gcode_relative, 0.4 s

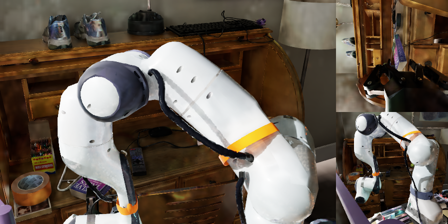R 533 161 25, 89 -45 -4, -4 2 -100, 66. Camera -272 450 715, 73 -53 -43, -58 -81 0

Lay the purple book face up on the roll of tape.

G91 G1 X1.8 Y-1.0 Z-0.4 A0.0 B0.0 C0.0 S66.2
